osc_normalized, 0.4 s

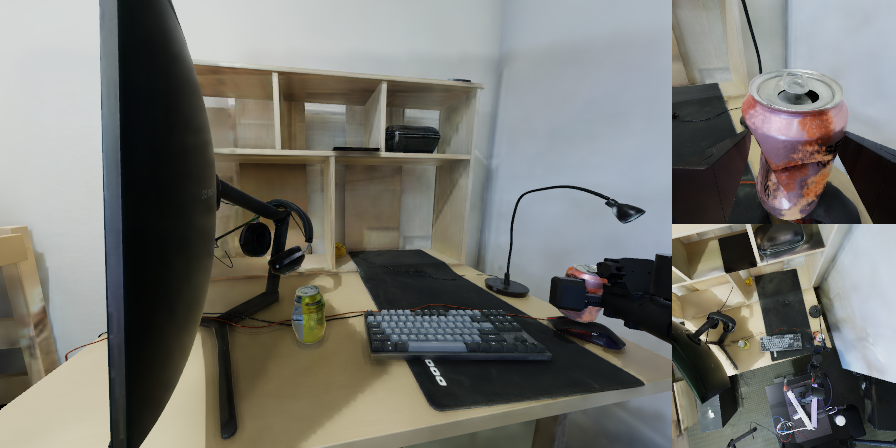R 431 -227 130, 88 -46 -10, -46 -89 0, 62. Camera 77 381 343, 98 -14 -16, -14 -99 0

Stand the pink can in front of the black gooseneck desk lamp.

[0.504, -0.268, -0.003, -0.004, -0.009, -0.004, -0.34]
